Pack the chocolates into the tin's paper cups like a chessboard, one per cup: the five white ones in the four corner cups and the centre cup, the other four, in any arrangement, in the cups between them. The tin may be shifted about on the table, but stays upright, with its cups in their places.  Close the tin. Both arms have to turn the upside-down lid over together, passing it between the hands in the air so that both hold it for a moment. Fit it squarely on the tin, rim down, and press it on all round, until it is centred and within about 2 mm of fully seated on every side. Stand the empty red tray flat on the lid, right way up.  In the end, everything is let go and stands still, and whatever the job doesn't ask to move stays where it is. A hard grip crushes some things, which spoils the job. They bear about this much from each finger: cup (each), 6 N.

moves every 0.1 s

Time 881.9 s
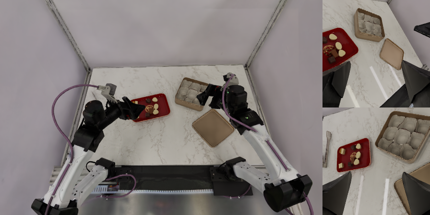C560 R545678367470542586590541511087 L466668351563521575571447454087

R496510506498496494500 L488506503497498506500
R493520512496491488500 L476513506494496513500
R488533520493484479500 L464518508490493522500
R485536524493479474500 L457517508488493528500
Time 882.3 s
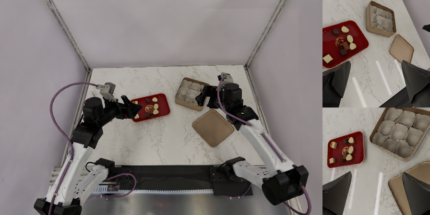C560 R544687370470552580594532514087 L460673353555534576580452464087

R483531524494472471500 L457516505487493533500
R483525521495468470500 L454520504485492537500
R485516520497464471488 L450524503483491538500
R485517519496462471488 L445525503483490538500
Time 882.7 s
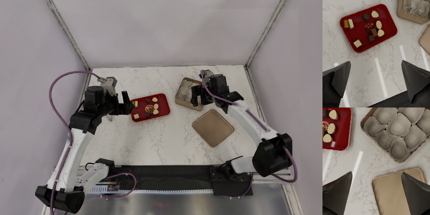C560 R539698377468567566593511534084 L450679357537557573592471475087

R486523516494460472460 L446523502486492532500
R487527513492459474466 L449516501490493527500
R487529513492459477460 L463506500496496518500
R487530513492460480478 L478498500499499511500
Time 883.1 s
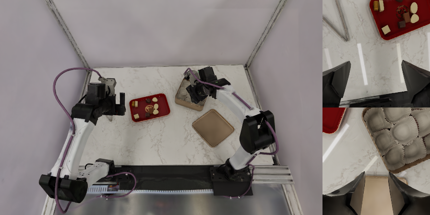C560 R535710385466583545574493567033 L436688357513575564599495486087

R485532514493463484484 L489492500502501506500
R484533515493465487495 L493491501502501504500
R485526512494472491500 L495490501502501503500
R488517509496477494500 L496490502503500502500
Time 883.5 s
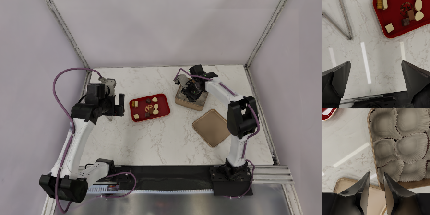C560 R532721390468590529552491585023 L435688357512576564599498485087

R491505503498485497500 L497491502
R493496500500490499500 L497495501
R494493499500494500500 L498497501
R494493499500495501500 L499497500
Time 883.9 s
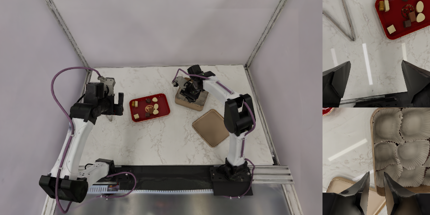C560 R531724391468592525543491590023 L434686358510575565599499485087

R494493499500496501500 L501497500
R494494499500497501500
R494495499500497502500
R496498499
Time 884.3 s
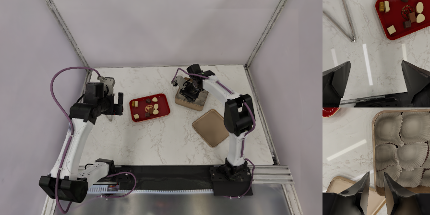C560 R530722391467591524541491591023 L434686358510575566599499485087

hold
hold
hold
hold
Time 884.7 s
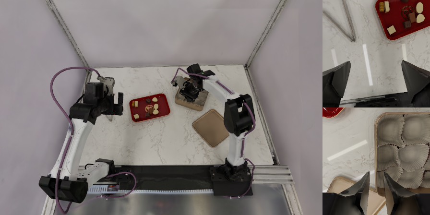C560 R529722390466591523540492591023 L434686358510574566599499485087

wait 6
R500503500499501499500
R500507501
R500517501496501498500
R501525502494501497500
R501526502494501497500
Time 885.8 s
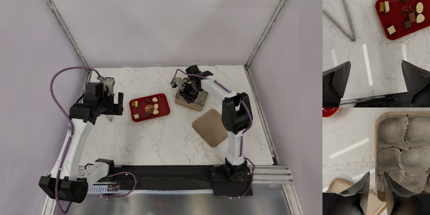C560 R529726391467592520539494592023 L434686358510574566599499485087

R501524501495501497500
R502517500496501498500
R501511501
R501505502
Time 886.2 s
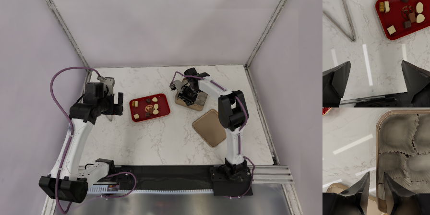C560 R529734390469594515539499592023 L434686358510574566599499485087

R500502501
R500500502500501499477
R501500502500501499477
R501500502500501500485
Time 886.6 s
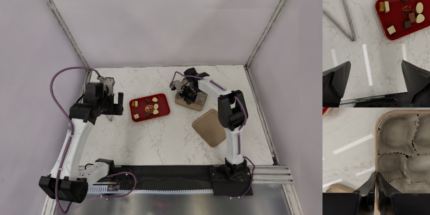C560 R529734391469594514539499592004 L434686358510574566599499485087

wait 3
R499489499
R499478498
R496468495501501500497
R494461494503503500497
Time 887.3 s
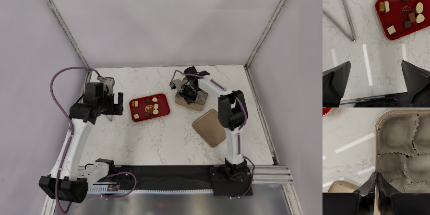C560 R529732390469594513540500592004 L434686358510574566599499485087

R484463483503508501497
R474462472504513501497
R461466459505521501497
R454474448505527501497
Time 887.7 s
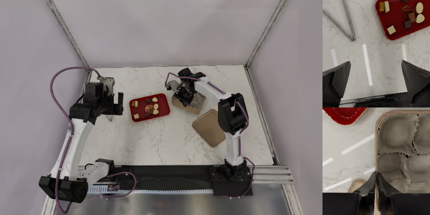C560 R521726380472595514549502587004 L434686358510574566599499485087

R451484445504533501497
R450491448504537501497
R452492452505540501497
R454490454506541501497
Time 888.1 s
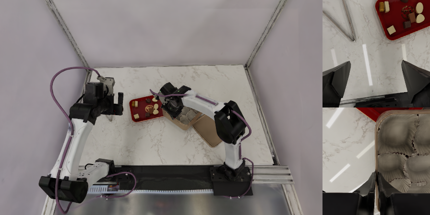C560 R503727361478596519570502571004 L434686358510574566599499485087

R455487454507542501497
R456486453507542502497
R463489459506539501497
R468492467506535501497
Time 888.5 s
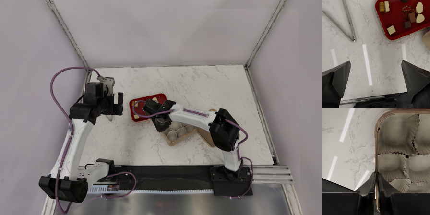C560 R487725343484595526588502547004 L434686358510574566599499485087

R478503480506529500497
R488513487505522497497
R498519496505516496497
R500520500505510497497
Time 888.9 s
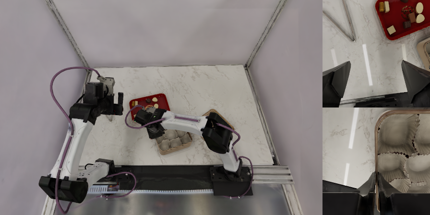C560 R481729337489595528595502531004 L434686358510574566599499485087

R502516505506507498497
R503515504506504498497
R505513504505502497497
R507509504505502497497
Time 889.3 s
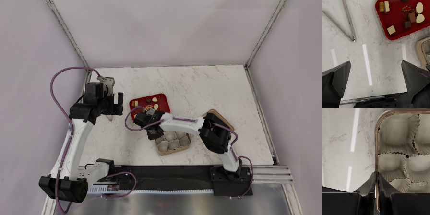C560 R479733337490595530596502527004 L434686358510574566599499485087

R507507503504501497497
R507506502503501497497
R507505502503501497497
R508505502503501497497
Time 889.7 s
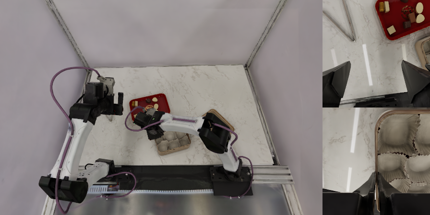C560 R480733338490594531597502526004 L434686358510574566599499485087

R507504501503501497497
R506502500502501497497
R504500500
R504500500
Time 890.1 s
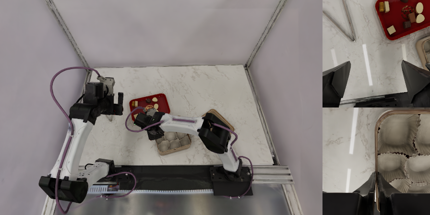C560 R480734338491594532597500525004 L434686358510574566599499485087

R504500500
R504500500
R504500500
R503501500
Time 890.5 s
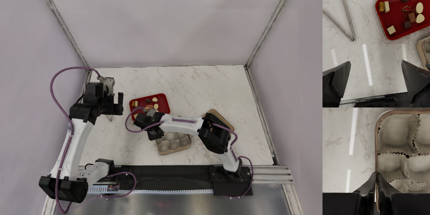C560 R480734338492594533597500525004 L434686358510574566599499485087

R502500500
R502500501
hold
R501500501500499500520
R501500501500499500520
R501500500500499500518
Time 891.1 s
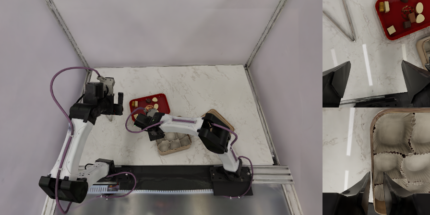C560 R482735338495594534597497525022 L434686358510574566599499485087

R497499499
R495498499499499503500
R495498499498499503500
R495498499499499503500
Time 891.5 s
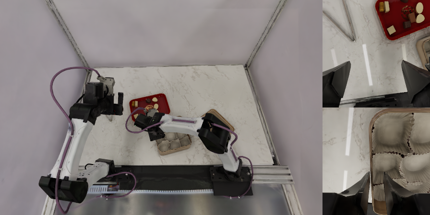C560 R483735338495594534597496525022 L434686358510574566599499485087

R495491499499500505500
R494483499500500506500
R497467500502500510500 L505505504499501500500
R499451500505500513500 L510510507498502500500
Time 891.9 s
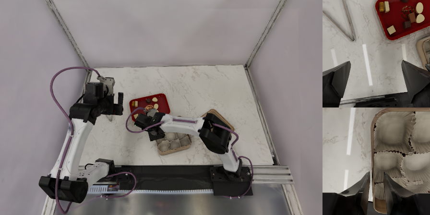C560 R482732337492594534597498526022 L434686358511575566599499485087

R515443502507502513500 L524523518496504501500
R528442505508503512500 L537534527495505501500
R549453509507505508500 L545544534493506502494
R564463514507507504500 L546549535493506502494
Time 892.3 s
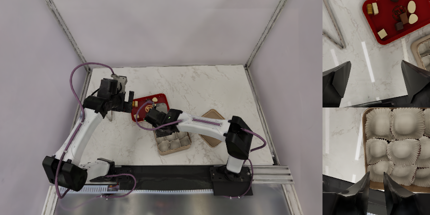C560 R489718337483590540597507525022 L444692364514578561598500478086

R573470516508509500500 L543548534493506502487
R576472515508509499500 L541544532493506502491
R579472514510510497500 L540539531494507502485
R583472513510511496500 L540532532495507501491
